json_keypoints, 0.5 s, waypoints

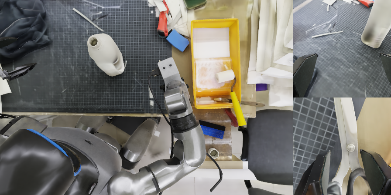R 305 -112 18, 20 17 -96, 78 -62 6, 37. L 156 276 206, 74 -29 -61, -35 -94 2, 82. Camera 230 -93 698, -2 5 -100, 50 -86 -5
{"right": {"points": [280.0, -131.7, 133.4, 282.3, -94.0, 16.0, 326.7, -129.4, 19.3]}, "left": {"points": [67.6, 310.6, 278.6, 138.3, 227.9, 206.8, 174.0, 323.2, 204.4]}}

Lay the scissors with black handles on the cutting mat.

{"right": {"points": [231.3, -92.7, 135.4, 229.9, -60.9, 19.2, 249.8, -62.0, 20.4]}}
